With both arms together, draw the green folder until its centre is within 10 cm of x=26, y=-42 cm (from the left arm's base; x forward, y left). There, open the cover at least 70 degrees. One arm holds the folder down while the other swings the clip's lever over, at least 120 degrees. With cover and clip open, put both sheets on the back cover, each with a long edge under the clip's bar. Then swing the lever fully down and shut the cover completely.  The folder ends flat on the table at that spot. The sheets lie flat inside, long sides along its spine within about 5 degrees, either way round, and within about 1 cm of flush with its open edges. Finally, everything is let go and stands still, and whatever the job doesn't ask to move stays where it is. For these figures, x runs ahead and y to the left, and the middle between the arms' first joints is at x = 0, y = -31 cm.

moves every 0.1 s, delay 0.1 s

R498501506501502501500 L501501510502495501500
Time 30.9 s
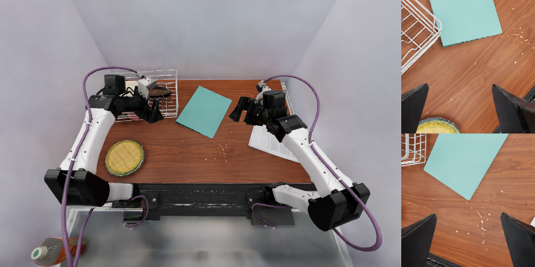C561 R544658360461558571589543514087 L454653360558564551574484435087

R496501513502503501500 L502503519504491501500
R489510524502505502492 L511512530506486502485
R484518535502507503492 L520519539508482501485
R475532543500508503486 L532531545507480501472
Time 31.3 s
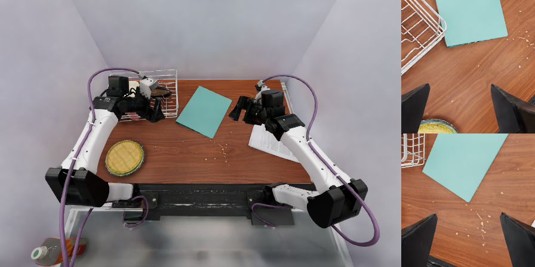C561 R543660363462559571590543512083 L456656363553565554579486440078

R470540547499508503491 L538539549506478501482
R468546549498509503486 L542545549505478502470
R467547550497509502491 L543548547505478502482
R467544551498509502485 L543548544505479502470
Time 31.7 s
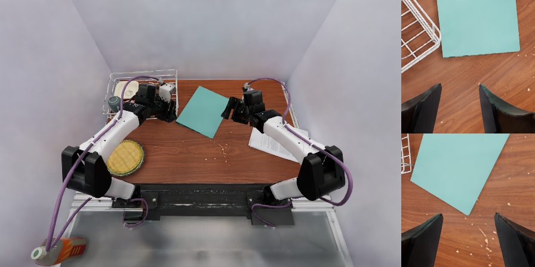C561 R535678373467566567590542503067 L469674371542569559587489451045

R465537553499509502490 L543548543505480502482
R466527553501508503487 L542546539504482502475
R467523550502507503493 L542542536504485502487
R473514541503505502492 L536523534505489500489
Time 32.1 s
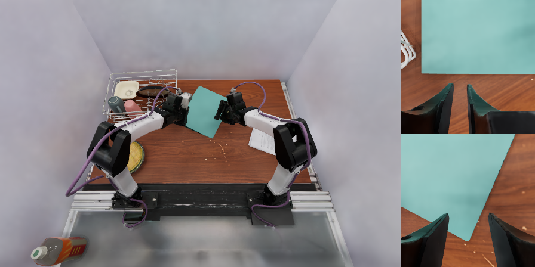C561 R526698384472574561591540493051 L482697377528576558593494463013

R478508533503504502500 L531507532507492498500
R484497523504502502500 L522493526508495497494
R488490519505502502500 L516488521508497497500
R491487515505501502500 L512487516507498497500
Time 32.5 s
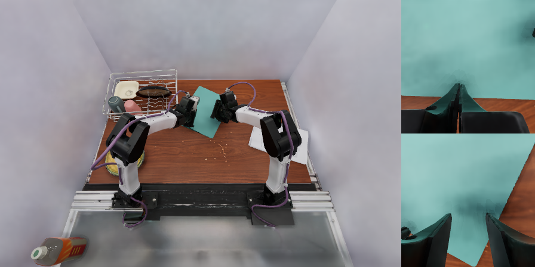C561 R522705390474576560591540490046 L489705381523578558595496468000

R491487513505501502500 L510487515506498497500
R492489512505501501500 L509487514506498497500
R492490511505501501500 L509487514506499497500
R493490511505501501500 L509488513506499497500
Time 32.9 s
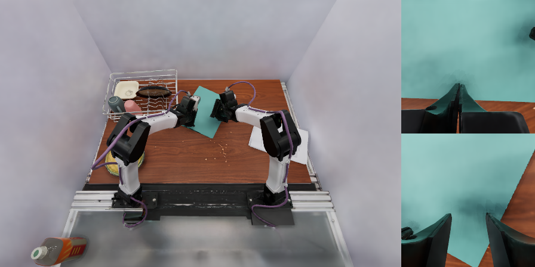C561 R521704391473575560591540490046 L490705382523577559595496468000

R493490510504501501500 L509488513506499497500
R495492508503501501500 L508489512505499497500
R498496505 L506492509504499498500
L503496505
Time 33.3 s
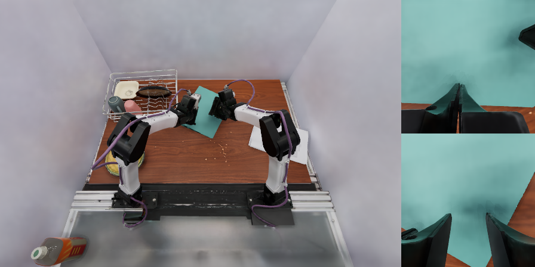C561 R519702394473573563591541491046 L491703385524575562595496469000

R501502499
R501502498
R501501498 L499501499
R501501498
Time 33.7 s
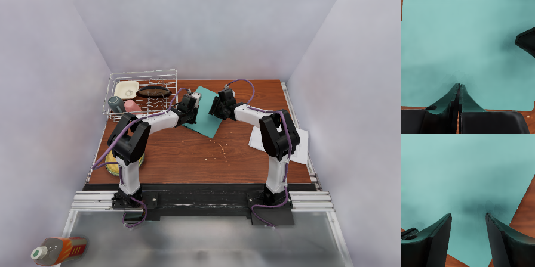C561 R519702394473572564591542491046 L492702386524573563595496469000

R501501498
R501501498
R501501498
R501501498
R501501498
R499504501501500500500 L501503501501500500500
R498507503502500501500 L502506503502500499500
R498512503 L502512502
R498519502 L502518501
R500523499499500500500 L499522498
R501524496 L497524494498500501500
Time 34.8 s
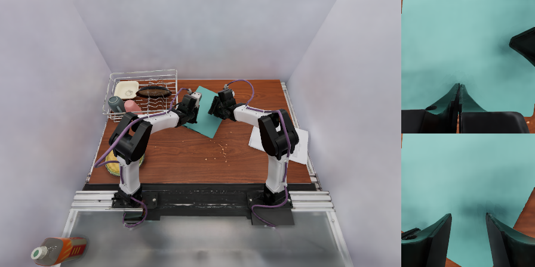C561 R519703396472570565590543492046 L493703387525571565595495469000

R501519496498500499500 L496522493497500502500
R501515496 L497518493
R501511495 L498514491498501501500
R501509493 L499511489499502500500
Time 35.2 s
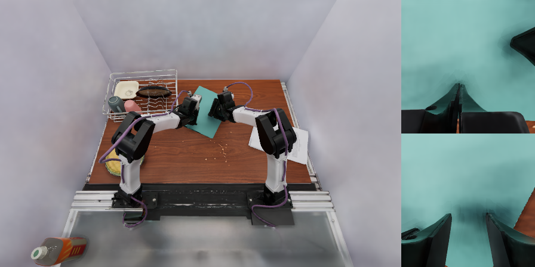C561 R519707395473571565590542491046 L493707387525572564595495469000

R501509486499499500500 L500510481499503500500
R501509480499498500500 L500509474498505499500
R501508471499497499500 L501509462497507499500
R501508463497496499500 L501509452495509500500
